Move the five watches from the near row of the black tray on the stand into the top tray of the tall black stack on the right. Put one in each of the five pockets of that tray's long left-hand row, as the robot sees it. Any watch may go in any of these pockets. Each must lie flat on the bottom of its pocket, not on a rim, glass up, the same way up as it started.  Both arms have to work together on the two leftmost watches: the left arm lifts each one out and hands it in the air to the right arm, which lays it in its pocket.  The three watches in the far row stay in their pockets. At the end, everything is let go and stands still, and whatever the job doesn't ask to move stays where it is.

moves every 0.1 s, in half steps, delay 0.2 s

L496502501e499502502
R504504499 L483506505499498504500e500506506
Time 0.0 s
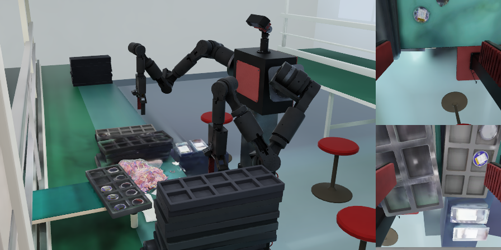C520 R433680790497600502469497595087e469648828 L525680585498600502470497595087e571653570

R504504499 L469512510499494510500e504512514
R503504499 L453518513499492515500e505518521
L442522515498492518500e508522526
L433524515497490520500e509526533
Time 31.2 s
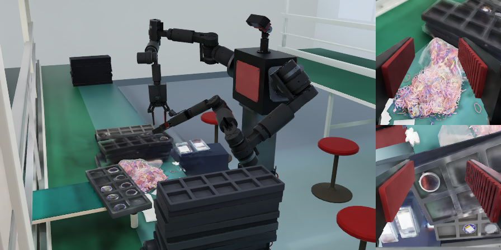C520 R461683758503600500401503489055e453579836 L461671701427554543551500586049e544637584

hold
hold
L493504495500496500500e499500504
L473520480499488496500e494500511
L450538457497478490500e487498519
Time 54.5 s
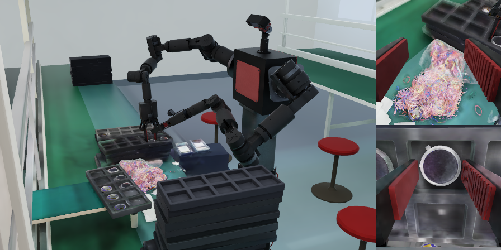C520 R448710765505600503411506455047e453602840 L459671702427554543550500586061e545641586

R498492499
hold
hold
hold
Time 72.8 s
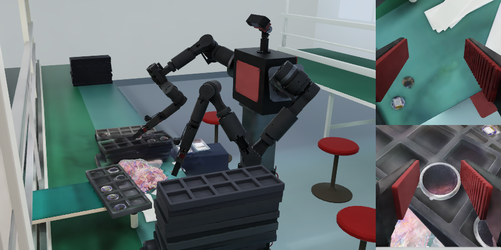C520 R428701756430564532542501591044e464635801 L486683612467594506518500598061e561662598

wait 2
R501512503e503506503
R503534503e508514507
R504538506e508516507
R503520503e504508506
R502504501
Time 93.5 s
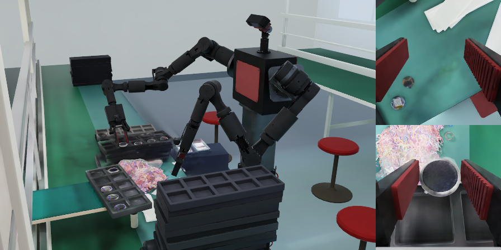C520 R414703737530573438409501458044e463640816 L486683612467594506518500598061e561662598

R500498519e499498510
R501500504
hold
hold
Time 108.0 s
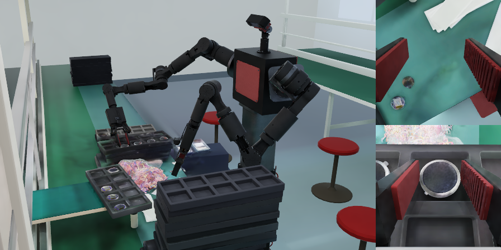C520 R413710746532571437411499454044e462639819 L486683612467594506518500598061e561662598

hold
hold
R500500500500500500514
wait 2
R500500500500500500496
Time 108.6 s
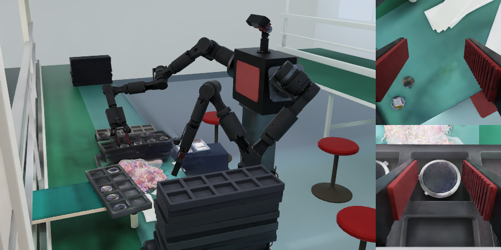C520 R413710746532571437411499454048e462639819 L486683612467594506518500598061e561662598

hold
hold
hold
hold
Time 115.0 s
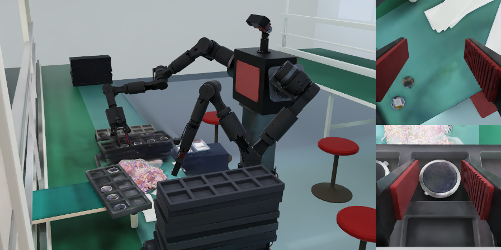C520 R413710746532571437411499454045e462639819 L486683612467594506518500598061e561662598

R500500500500500500494
R500500500500500500504
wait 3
R500500500500500500514
hold
R500500500500500500496
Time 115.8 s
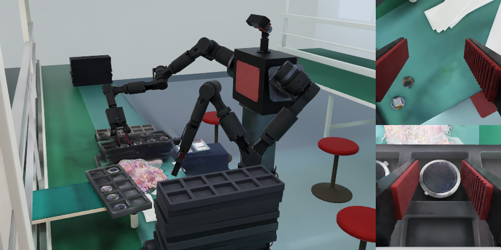C520 R413710746532571437411499454045e462639819 L486683612467594506518500598061e561662598

hold
hold
hold
hold
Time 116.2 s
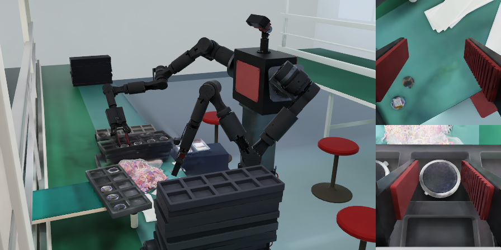C520 R413710746532571437411499454045e462639819 L486683612467594506518500598061e561662598

hold
R500500500500500500504
hold
hold
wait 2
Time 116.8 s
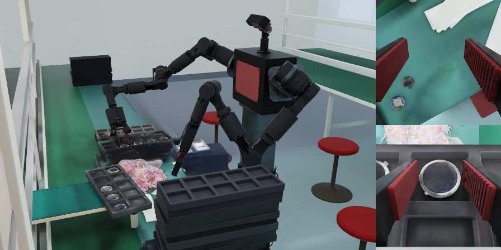C520 R413710746532571437411499454047e462639819 L486683612467594506518500598061e561662598

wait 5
R500496500
R500490500
R499490502
R499490502
R499488502
R499488502
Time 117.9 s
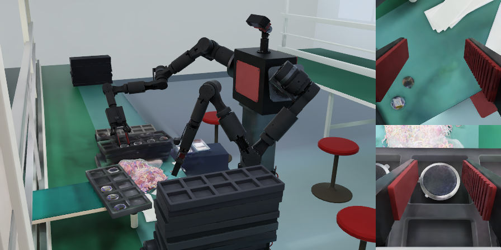C520 R413709745532571437411499454047e462639819 L486683612467594506518500598061e561662598

R499490502
R499490502
R500494500
R498498499
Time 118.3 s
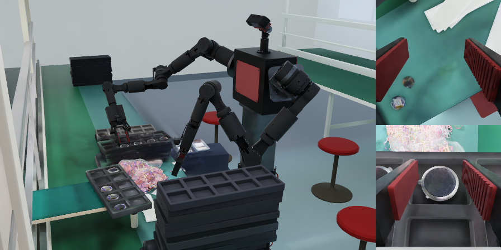C520 R413707746532571437411499454047e462639819 L486683612467594506518500598061e561662598

hold
hold
R500476500500500500515
R499450502500500500514
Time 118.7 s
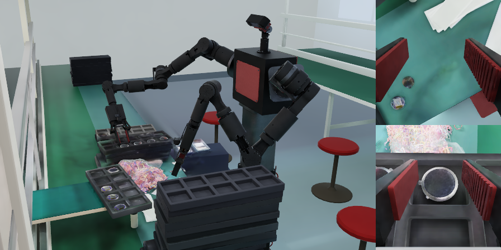C520 R413706746532571437411499454047e462639820 L486683612467594506518500598061e561662598

R499440478500514500510
R499440455500528500500
R502444448499528504500
R500442447499528504500
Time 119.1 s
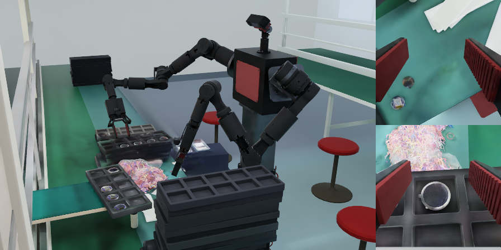C520 R412696743527571435407501462061e464641822 L486683612467594506518500598061e561662598

R500442447499530504500
R502442448499530504500
R503460467499516502489
R501480492499502502489
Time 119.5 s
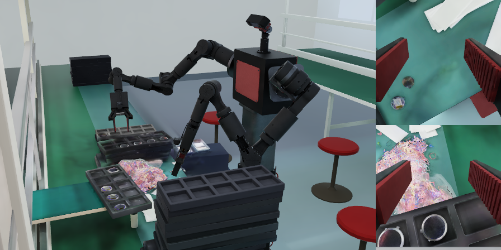C520 R413684731511571430401501485061e470650822 L486683612467594506518500598061e561662598

R498492499500500500492
hold
hold
hold
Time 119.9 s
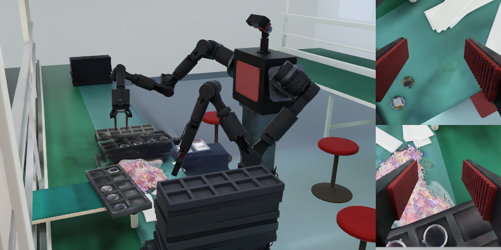C520 R413680729507571430401500489048e472651821 L486683612467594506518500598061e561662598

hold
R501502492e499500497
R497508467501506496500e498498489
R495518437503512492500e494494475
R495526407503514491500e492490463
R498532385505518491500e490484452
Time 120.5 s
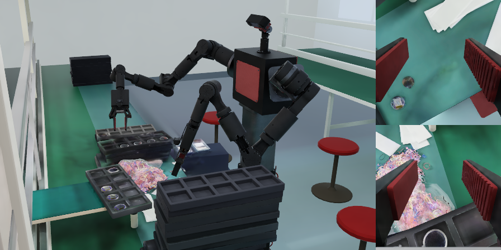C520 R412681724506571430400502493048e471650819 L486683612467594506518500598061e561662598

R502534369507520492500e490480445
R505536360506520494500e487474440
R508534358504520499500e487470440
R510532364505520504500e490468444
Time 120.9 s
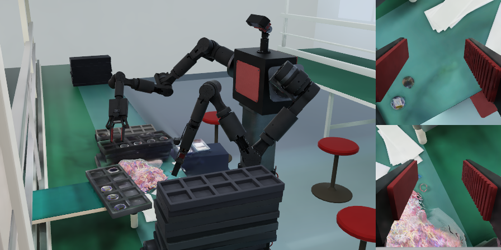C520 R411688700501573432401510509048e469647810 L486683612467594506518500598061e561662598

R511524374504520508500e490464444
R509514384500516511500e492464446
R508510399498514512500e492464451
R506500413497510514500e493464459
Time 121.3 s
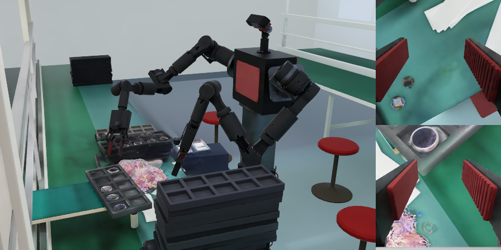C520 R412694672488575435404508527048e467640798 L486683612467594506518500598061e561662598

R503496431497506514500e495468466
R503492450497506509500e496476475
R504496472498502506500e498488487
R501498490e499496496
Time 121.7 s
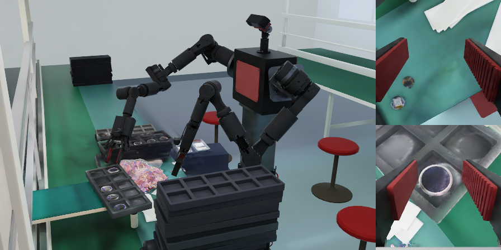C520 R412694656477572434406501535048e466634790 L486683612467594506518500598061e561662598

hold
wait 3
R501510498e503504499
R501528498e507512498
R503532499e509514499
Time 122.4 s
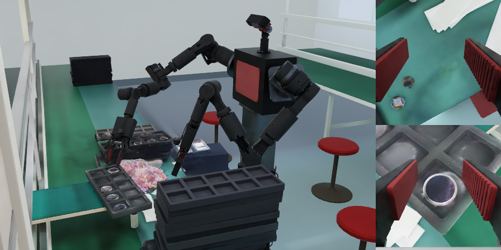C520 R413694653475571434406500535048e466633789 L486683612467594506518500598061e561662598

R502518501e504508501
R502504501
R500502500
hold
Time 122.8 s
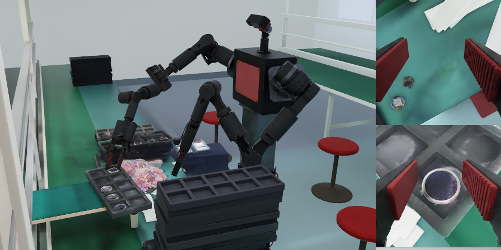C520 R413698653475571434406500535048e467634788 L486683612467594506518500598061e561662598

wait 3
R502508501e502504501
R502522501e506510500
R502528501e506510500
R501516503e504506501
hold
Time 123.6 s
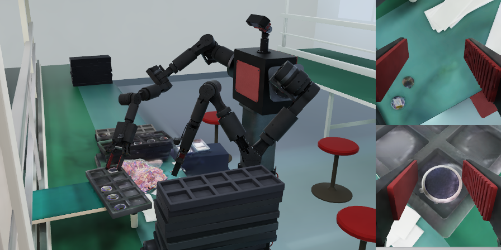C520 R413700653475571434406499535048e467635788 L486683612467594506518500598061e561662598

hold
hold
hold
R500500500500500500490
R500500500500500500490
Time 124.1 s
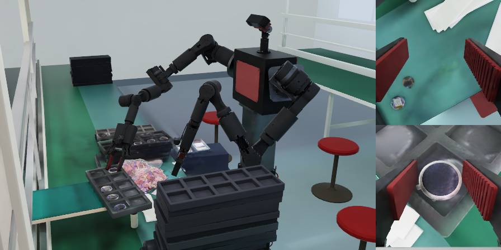C520 R413702653475571434406500535048e468636788 L486683612467594506518500598061e561662598

R498500499500500500493
R500500500500500500494
R500500500500500500494
R498500499500500500504
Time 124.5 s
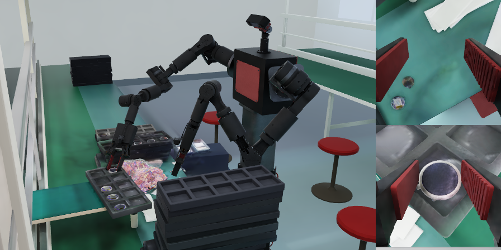C520 R413702653475571434406500535045e468636788 L486683612467594506518500598061e561662598

R499494502
R499488504
R500472500
R501456496
R493444519499514502500
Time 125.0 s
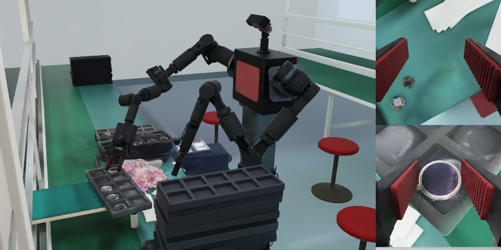C520 R413701654475571434406500535045e467635789 L486683612467594506518500598061e561662598

R486438544499528502500
R483436553502528505500
R484440558502528505500
R485436554501528504500
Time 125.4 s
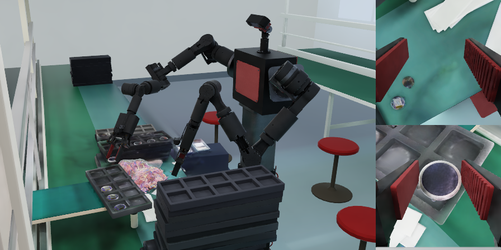C520 R412689659466571438413501549045e464633793 L486683612467594506518500598061e561662598

R485436554501530503500
R489462530501516503500
R496486505
hold
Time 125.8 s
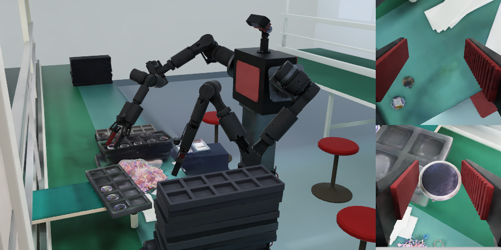C520 R409678670453571447425500566045e462631797 L486683612467594506518500598061e561662598

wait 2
R498504506501502498500e499500502
R492516516501510496500e501502498
R483530530503520492500e504504495
R475544546505528491500e505504493
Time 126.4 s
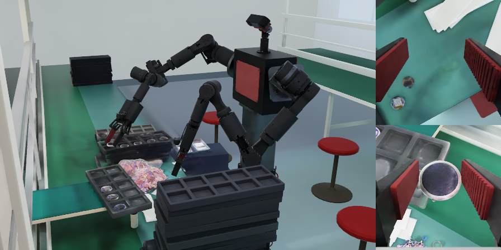C520 R408677671452571448426500568045e461630796 L486683612467594506518500598061e561662598

R472552562508534490500e505506491
R471556577510540491500e508506488
R469558589509548493500e508508488
R469556599508554494500e509508486
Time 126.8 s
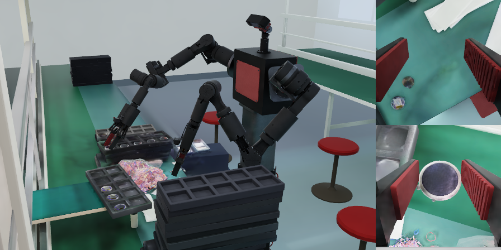C520 R403686683447576463445502583045e462631795 L486683612467594506518500598061e561662598

R471550604508556496500e509508486
R474542608506556500500e509508486
R478532609505556504500e510508489
R486522605506554508500e511508487
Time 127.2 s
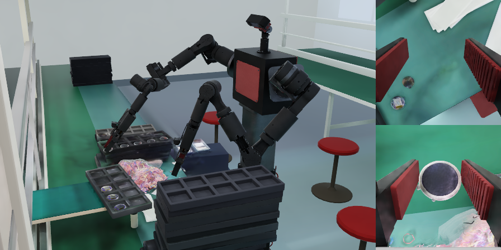C520 R396697705440580490484500599045e464633792 L486683612467594506518500598061e561662598

R490514598505550510500e509506486
R494508589504544512500e508506488
R496502577502540511500e508504490
R499498561502532511500e508504490
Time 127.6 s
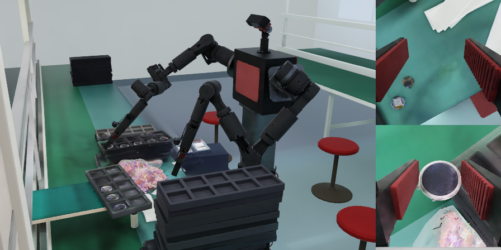C520 R393702729437575520528499596045e466634789 L486683612467594506518500598061e561662598

R502496543501522509500e505502493
R502498524501512504500e503502497
R499500510e501500496
hold
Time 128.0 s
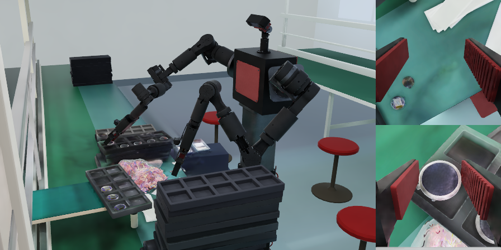C520 R393702738437571531544501590045e467635788 L486683612467594506518500598061e561662598

hold
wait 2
R502512501e505504498
R506532500e510514497
R508538501e511514498
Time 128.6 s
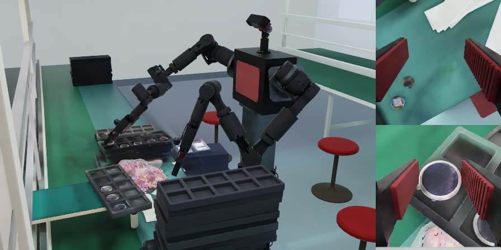C520 R393702739437571532545501589045e468635788 L486683612467594506518500598061e561662598

R506522502e506508500
R500506500
hold
hold
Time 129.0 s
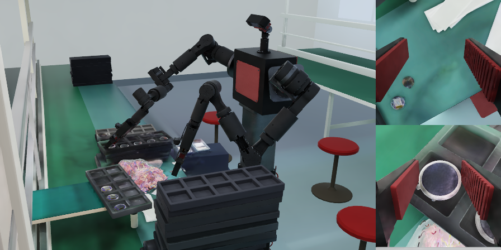C520 R394707739437571532545500589045e469637788 L486683612467594506518500598061e561662598

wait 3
R500502500
R498504499
R499506497
R498506499
R500504500
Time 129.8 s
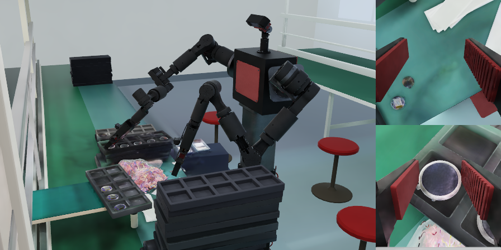C520 R394708739437571532545500589045e469637788 L486683612467594506518500598061e561662598

R500504500
R500506500
R500506500
R500506500
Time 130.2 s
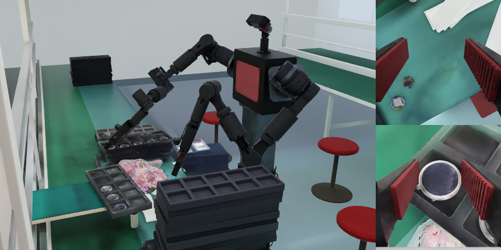C520 R393708739437571532545500589045e470637787 L486683612467594506518500598061e561662598

R500506500
R501504503
R501504503
R500506500
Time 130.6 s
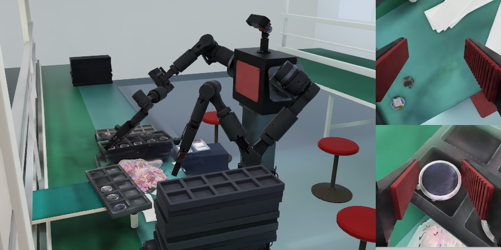C520 R393709739437571532545500589045e470638787 L486683612467594506518500598061e561662598

R500506500
R500506500
R500506500
R500506500
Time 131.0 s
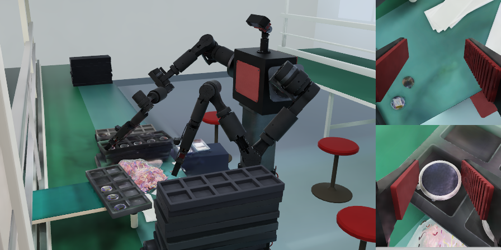C520 R393710739437571532545500589045e470638787 L486683612467594506518500598061e561662598

hold
R500500500
hold
hold
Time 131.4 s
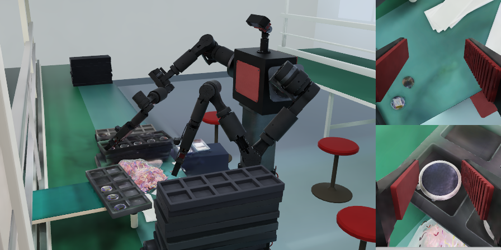C520 R393711739437570532546501589045e470638787 L486683612467594506518500598061e561662598

hold
R500502500500500500514
hold
R500500500500500500496
R500500500500500500495
hold
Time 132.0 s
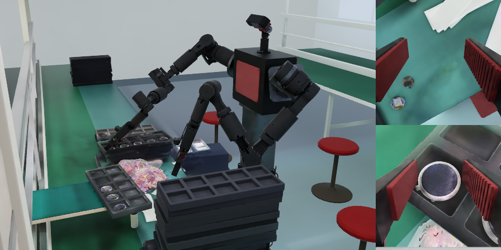C520 R393711739437570532546501589048e470638787 L486683612467594506518500598061e561662598

hold
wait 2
R500500500500500500504
hold
hold
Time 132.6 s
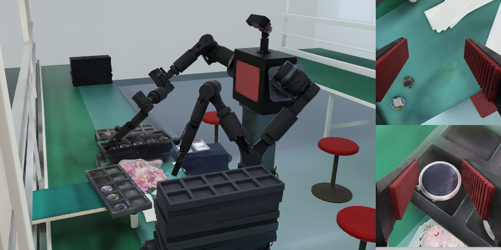C520 R393711739437570532546501589046e470638787 L486683612467594506518500598061e561662598

hold
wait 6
R498488499e497496501
R498470499e490490503
R498466499e490488505
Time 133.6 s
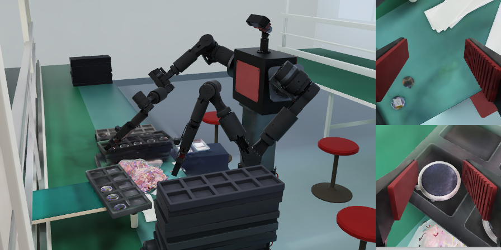C520 R393711739437570532546501589048e470638787 L486683612467594506518500598061e561662598

R498480499e495494502
R500494500
hold
hold
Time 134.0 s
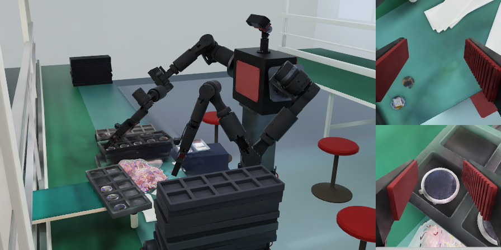C520 R393707739437570532545500589048e469637787 L486683612467594506518500598061e561662598

hold
R499470502500500500514
R500440500500500500514
R496422499500500500510
R498416499
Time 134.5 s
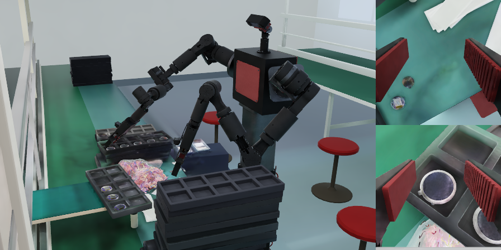C520 R394703739437571532545500589056e468636788 L486683612467594506518500598061e561662598

R498424499
R499436497
R498464499
R498488499
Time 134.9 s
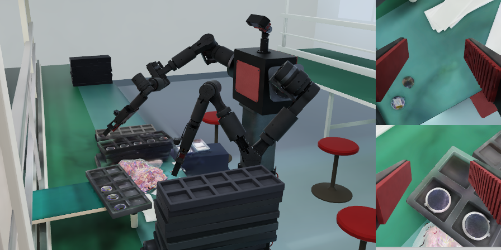C520 R394687739437571533545499589061e465630788 L486683612467594506518500598061e561662598

hold
hold
hold
hold
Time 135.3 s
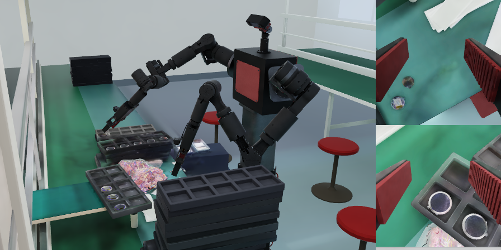C520 R393684739437571532546500589061e464628788 L486683612467594506518500598061e561662598

hold
hold
hold
hold
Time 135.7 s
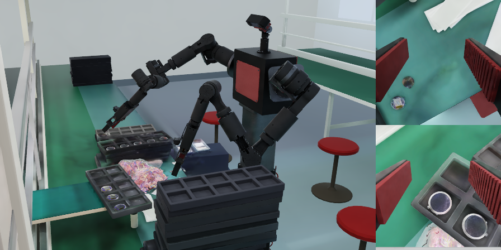C520 R393684739437571532546500589061e464628788 L486683612467594506518500598061e561662598

hold
hold
hold
hold
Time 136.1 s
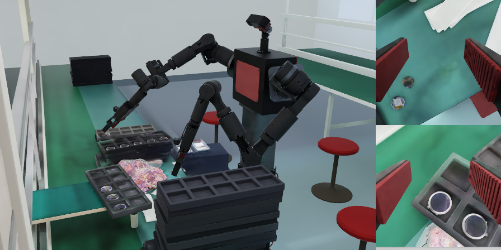C520 R393684739437571532546500589061e464628788 L486683612467594506518500598061e561662598

hold
hold
hold
hold
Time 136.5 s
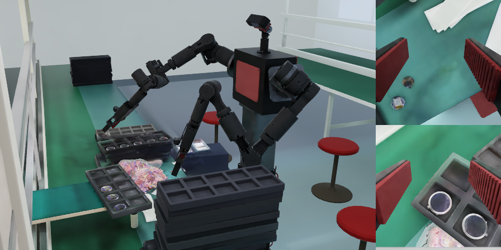C520 R393684739437571532546500589061e464628788 L486683612467594506518500598061e561662598

done
